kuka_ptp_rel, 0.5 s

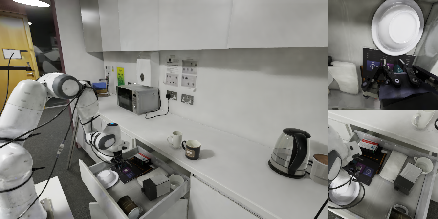R joints 14 29 -1 -136 0 169 5, 492 113 -157, 5 0 -100, -17 98 -1, 47. Camera 83 -775 578, 65 70 -30, 74 -67 2

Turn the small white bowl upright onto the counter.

PTP_REL {A1 -0.45, A2 2.55, A3 0.00, A4 1.34, A5 -0.42, A6 1.29, A7 -0.02}
GRIP(46.4)
